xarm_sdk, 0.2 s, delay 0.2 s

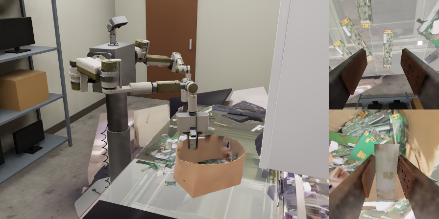R 611 -348 220, 3 4 -100, -94 -34 -4, 31. L 383 331 145, -2 0 -100, -8 -100 0, 50. Camera 950 -1676 906, -32 88 -34, 94 34 0
right.set_servo_cartesian([610.7, -347.9, 220.0, -177.8, 1.8, -70.2])
right.set_gripper_position(312)
left.set_servo_cartesian([383.0, 330.7, 145.1, 180.0, 1.1, -4.7])
left.set_gripper_position(508)

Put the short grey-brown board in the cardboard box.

right.set_servo_cartesian([675.3, -321.8, 138.8, -176.0, -1.6, -57.0])
right.set_gripper_position(181)
left.set_servo_cartesian([382.9, 330.7, 145.1, 180.0, 1.0, -4.8])
left.set_gripper_position(509)
